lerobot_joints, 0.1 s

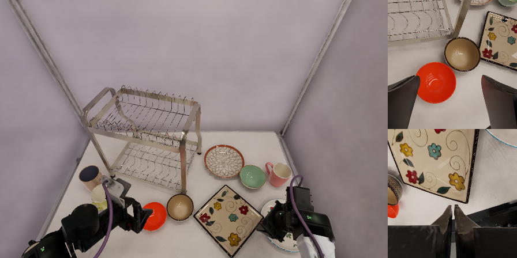R joints -12 54 50 -67 -14 37, 172 -282 149, 36 16 -92, -65 -66 -38, 0. L joints -47 40 44 -22 -11 -15, 208 124 251, 78 -52 -35, -49 -85 17, 77. Camera -51 -56 877, 69 1 -72, 1 -100 0
{"right_j1.pos": -12.4, "right_j2.pos": 53.7, "right_j3.pos": 50.0, "right_j4.pos": -67.0, "right_j5.pos": -14.1, "right_j6.pos": 36.6, "right_grip.pos": 0, "left_j1.pos": -47.4, "left_j2.pos": 40.5, "left_j3.pos": 43.6, "left_j4.pos": -21.8, "left_j5.pos": -11.3, "left_j6.pos": -15.1, "left_grip.pos": 89}

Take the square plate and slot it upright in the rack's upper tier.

{"right_j1.pos": -12.1, "right_j2.pos": 53.5, "right_j3.pos": 49.9, "right_j4.pos": -64.6, "right_j5.pos": -14.8, "right_j6.pos": 36.7, "right_grip.pos": 0, "left_j1.pos": -48.0, "left_j2.pos": 39.9, "left_j3.pos": 43.3, "left_j4.pos": -20.6, "left_j5.pos": -12.5, "left_j6.pos": -15.5, "left_grip.pos": 88}
